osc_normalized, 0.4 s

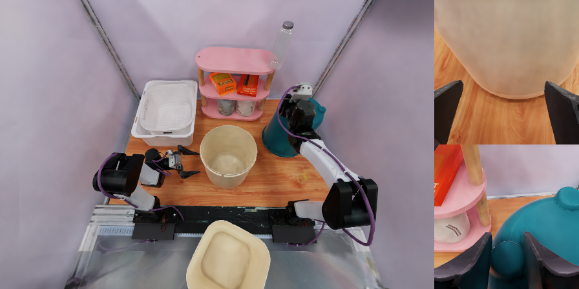R 447 -285 291, 99 -9 -9, -9 -100 1, 34. L 225 126 116, 14 -99 -1, -97 -14 -21, 85. Camera -112 11 859, 51 2 -86, 2 -100 -2

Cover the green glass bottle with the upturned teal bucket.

[-0.005, 0.001, -0.051, -0.004, 0.018, 0.005, 1.00, 0.000, 0.000, 0.000, 0.000, 0.000, 0.000, -1.00]
